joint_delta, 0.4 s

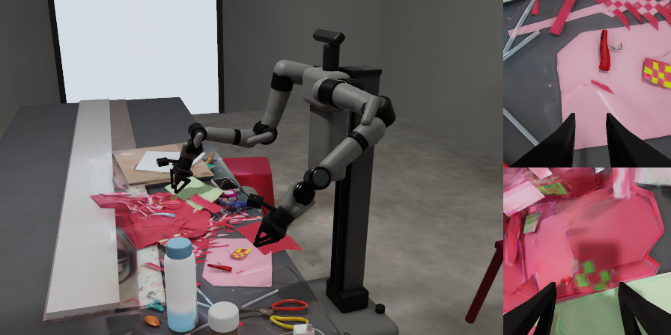R joints -9 4 2 -95 2 79 -5, 542 -214 48, 40 2 -92, 2 -100 -1, 52. L joints -8 90 -23 -96 58 10 -33, 441 457 129, 56 -32 -77, -50 -87 0, 26. Camera 913 1701 841, -32 -88 -34, -94 34 0

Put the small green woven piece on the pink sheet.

R492491508528493482506501 L500500500500500500500502
